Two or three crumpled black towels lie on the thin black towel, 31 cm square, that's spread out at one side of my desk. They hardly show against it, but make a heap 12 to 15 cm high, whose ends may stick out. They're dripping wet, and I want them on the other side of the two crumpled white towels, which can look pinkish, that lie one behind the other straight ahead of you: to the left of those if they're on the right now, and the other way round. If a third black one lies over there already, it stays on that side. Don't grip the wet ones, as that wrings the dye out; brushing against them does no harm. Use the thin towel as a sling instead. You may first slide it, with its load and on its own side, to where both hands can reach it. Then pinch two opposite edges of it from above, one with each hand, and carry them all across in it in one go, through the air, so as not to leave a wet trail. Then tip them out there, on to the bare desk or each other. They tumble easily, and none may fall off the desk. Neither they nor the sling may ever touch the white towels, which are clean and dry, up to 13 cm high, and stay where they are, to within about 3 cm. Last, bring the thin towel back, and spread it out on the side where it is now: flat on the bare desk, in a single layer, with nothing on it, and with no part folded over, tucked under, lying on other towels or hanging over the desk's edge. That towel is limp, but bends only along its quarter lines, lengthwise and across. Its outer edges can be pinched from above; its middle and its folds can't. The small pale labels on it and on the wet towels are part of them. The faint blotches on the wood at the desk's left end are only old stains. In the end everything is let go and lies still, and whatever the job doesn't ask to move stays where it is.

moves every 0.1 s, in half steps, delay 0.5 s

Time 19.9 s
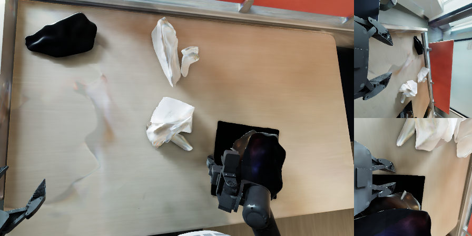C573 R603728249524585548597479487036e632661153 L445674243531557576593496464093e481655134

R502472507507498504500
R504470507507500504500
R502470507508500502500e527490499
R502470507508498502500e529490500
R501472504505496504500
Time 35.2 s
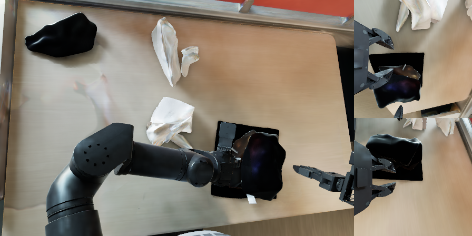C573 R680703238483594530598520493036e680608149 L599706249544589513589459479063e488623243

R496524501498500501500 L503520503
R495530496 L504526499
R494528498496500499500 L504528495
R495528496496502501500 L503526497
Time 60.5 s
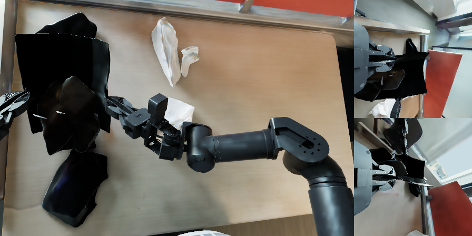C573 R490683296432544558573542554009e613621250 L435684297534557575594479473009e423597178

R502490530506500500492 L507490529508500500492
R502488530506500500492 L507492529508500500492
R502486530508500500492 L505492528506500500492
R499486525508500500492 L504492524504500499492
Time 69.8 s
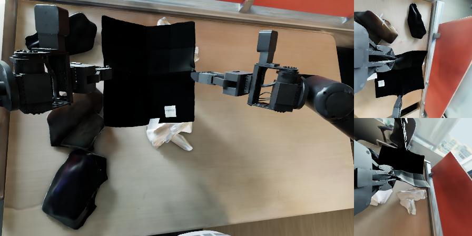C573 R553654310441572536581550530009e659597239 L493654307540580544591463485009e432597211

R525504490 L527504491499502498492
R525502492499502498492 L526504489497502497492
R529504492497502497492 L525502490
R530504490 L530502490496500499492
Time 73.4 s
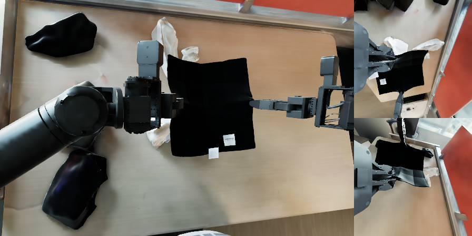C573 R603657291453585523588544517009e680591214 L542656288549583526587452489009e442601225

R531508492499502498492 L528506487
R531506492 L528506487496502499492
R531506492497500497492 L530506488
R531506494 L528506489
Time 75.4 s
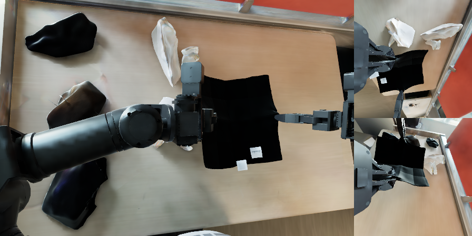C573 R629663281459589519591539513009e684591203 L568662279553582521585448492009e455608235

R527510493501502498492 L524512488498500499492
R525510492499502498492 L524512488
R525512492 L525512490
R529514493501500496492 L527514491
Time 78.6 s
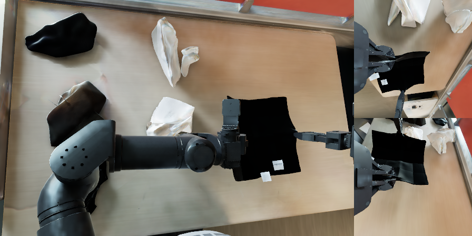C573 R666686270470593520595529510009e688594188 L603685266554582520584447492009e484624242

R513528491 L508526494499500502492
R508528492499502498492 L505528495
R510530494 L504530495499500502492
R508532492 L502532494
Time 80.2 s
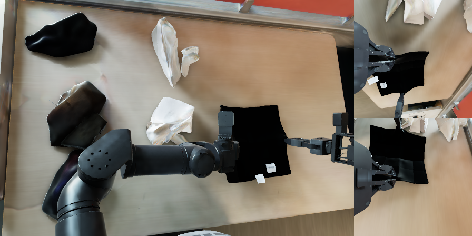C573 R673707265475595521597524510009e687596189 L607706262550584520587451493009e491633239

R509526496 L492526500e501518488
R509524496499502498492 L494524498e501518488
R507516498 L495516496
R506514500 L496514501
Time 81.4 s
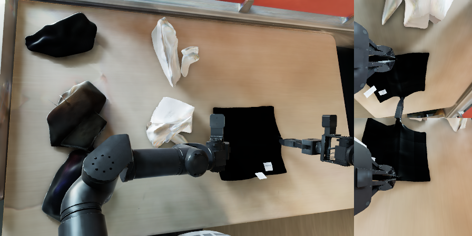C573 R676720266478595521597521508009e686599194 L603719262546586520589454494009e492638236

R505512497 L496512499
R505512497 L495512503
R504512499 L495512503
R507512498 L495512503
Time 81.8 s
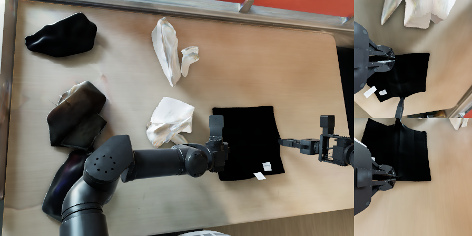C573 R676722266478595521597521508009e686600196 L603721262546586520589454494009e493638235

R507512496 L496512501
R507512496 L496514501
R507512496 L494514500
R507512496 L494514500499498504492
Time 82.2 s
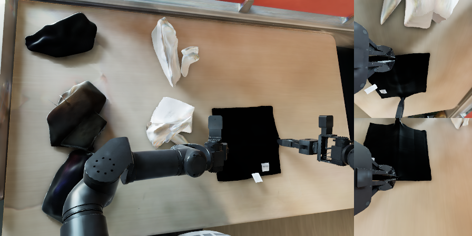C573 R677724266478595521597521508009e686600197 L603723261546586520589454494009e493640234

R509508496 L494510500
R509506496 L494508500
R507504498 L494508500
R507504498 L494508500
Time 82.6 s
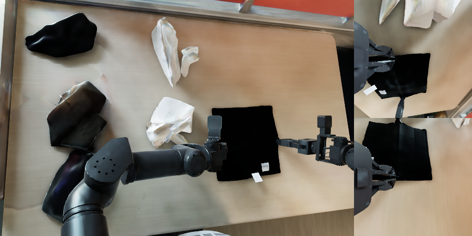C573 R676726266478595521597521509009e685601197 L603724261546586520589454494009e493641234

R507504498 L494508500
R507504498 L496506501
R507502498 L496504501
R507502498 L496504501
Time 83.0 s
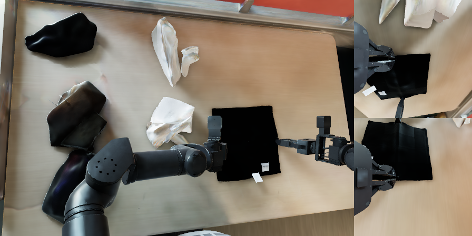C573 R677727266477595521597521508009e685601198 L603725261545587520589455494009e494641233

R507502498 L496504501
R505502497 L496502499
R504500499 L498502499
R504500499
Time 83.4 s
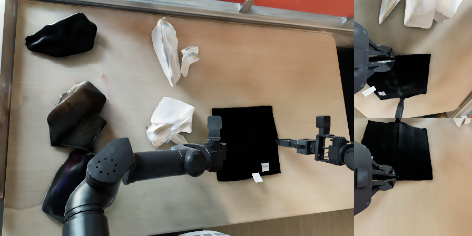C573 R677727266478595520597521509009e685601198 L603725261545587520589455494009e494641233

R504500499
hold
hold
hold
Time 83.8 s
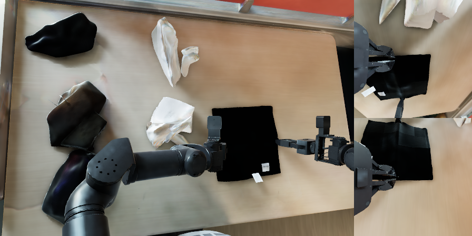C573 R677727266478595520597521509009e685602198 L603726261545587520589455494009e494641233

hold
R504500501501500498533 L498502501500500500534
R504500501501500498533 L498502501500500500534
R498498499499500502527 L499498502500500500528
R485498502501498504511 L510490501501502496511
R489498503 L510490501
R489500501 L508492500
R494500500 L504496501
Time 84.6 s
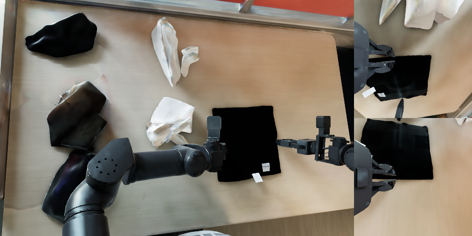C573 R679727265480596521598519508022e685601198 L602727261544587520590456495022e494641233

hold
R498488499500500500540 L500486500500500500540
R500476500500500500540 L496476501500500500540
R503468505500500500540 L493470502501500498540
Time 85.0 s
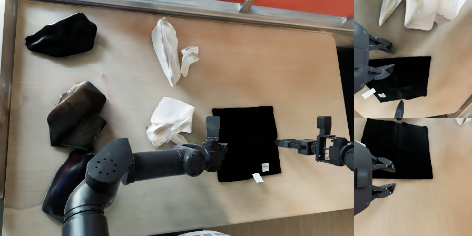C573 R678727265479596521598520509040e685601198 L602727261544587520590456494040e493641233

R504466507500500500524 L491472504501500498525
R503466505502500501512 L491472502500500500513
R503466505502500501505 L491472502500500500506
R501466502 L493472502
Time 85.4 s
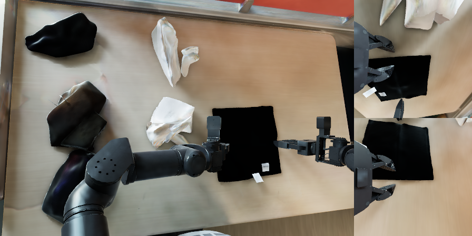C573 R678726264479596520598520509059e685601197 L602725261545587520589456494058e493641233

R500468506 L491474502
R502468507 L493472502
R503468505 L493472502
R502466507 L493470502
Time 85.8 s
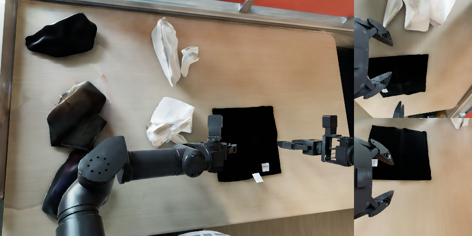C573 R678720264479596519598520508092e686599194 L601719261545587520589455493092e490639234

R503466505 L491470502e484498498
R503466505 L491470502e484498498
R503466505 L494472500
R502468507 L494474498
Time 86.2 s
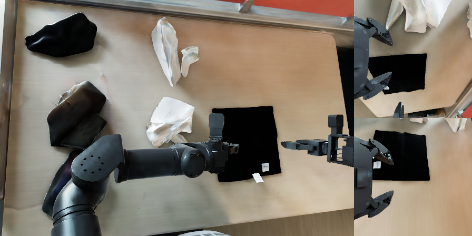C573 R679714264478596519598520508092e687598192 L600714261545587520589455493092e487637235

R504470507 L493472502
R503480505 L495484503
R501490504 L498496501
hold
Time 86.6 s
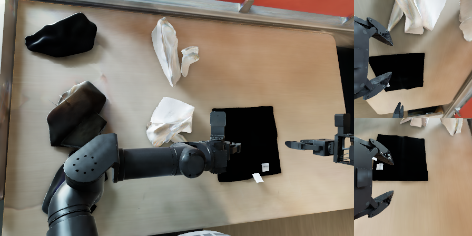C573 R679708264478596519597521508092e687596189 L598708262545587520589455493092e485636236

hold
hold
hold
hold
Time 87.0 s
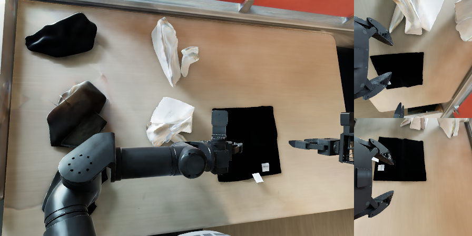C573 R679704265478596520598520508092e688596188 L598703262546587520589455493092e484635236

hold
hold
hold
hold
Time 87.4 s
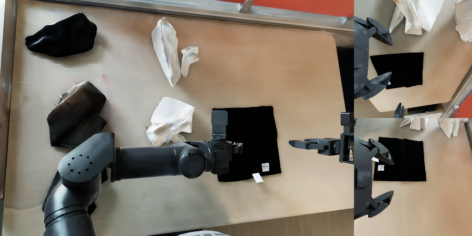C573 R679704265478596520598520509092e688595188 L598703262546587520589455493092e484635236

hold
hold
hold
hold
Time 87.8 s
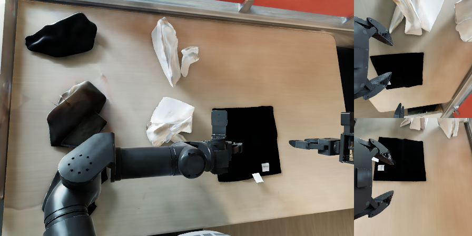C573 R679704265478596520598520509092e688595188 L597703262545587520589455493092e484635236

hold
hold
hold
hold
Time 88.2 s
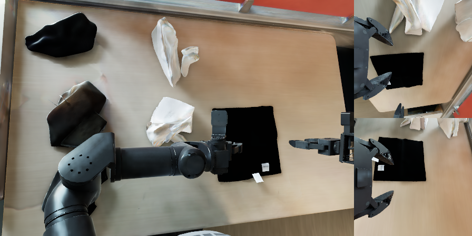C573 R679704265478596520598520509092e688595188 L597704262545587520589455494092e484635236

done
